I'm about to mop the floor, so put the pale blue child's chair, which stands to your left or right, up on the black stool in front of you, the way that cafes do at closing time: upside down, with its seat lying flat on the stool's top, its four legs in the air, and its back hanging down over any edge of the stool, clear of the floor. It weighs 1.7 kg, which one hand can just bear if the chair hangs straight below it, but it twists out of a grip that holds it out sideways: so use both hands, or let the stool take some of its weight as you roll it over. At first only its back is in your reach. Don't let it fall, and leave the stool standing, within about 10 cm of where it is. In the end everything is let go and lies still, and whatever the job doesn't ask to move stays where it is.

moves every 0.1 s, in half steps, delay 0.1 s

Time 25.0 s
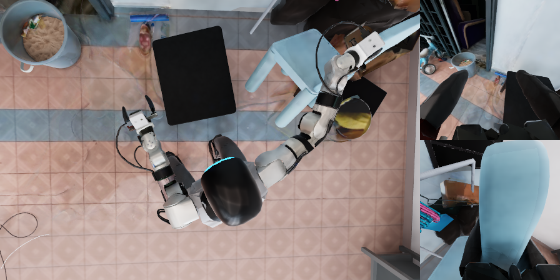C596 R645706312586525545550478416028e593697249 L453762269463533587591497540083e489740189

R481438520494502495490 L505464521508508497500
R469432518492500494490 L510456525509510496500
R453430521488496492490 L516444531511512496500
R430430518487490491490 L525430535513516496500
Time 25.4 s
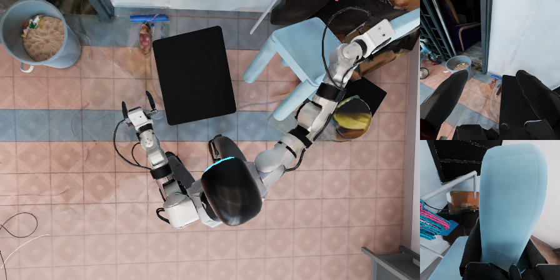C596 R641691315586524544549481415028e588689254 L455755273469529590594493535083e488739191

R414438519487486491490 L531426536516518495500
R395456525488476492490 L535428533516520495500
R389466524491474495490 L534432531514518494500
R393476529496470498490 L530442524512516495500
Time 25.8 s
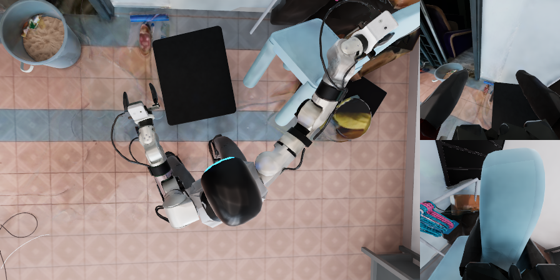C596 R632680314586523545550474418028e586686255 L459743279479521595596488524083e486739195

R390478527500468500490 L532442521513516496500
R384482524497468501490 L535442520513516496500
R391484521496470498490 L533444519513516496500
R393486517494470499490 L536442518513516496500
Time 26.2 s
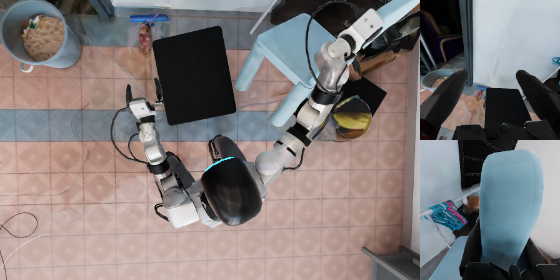C596 R618675315580522556560477424028e585687256 L465733283488515598598484515083e485738198

R393486517493470496490 L539440515514516494500
R399484514493472496490 L538442513514516494500
R396480519496472495490 L542442510513516493500
R389476524496470495490 L543440508513518496500
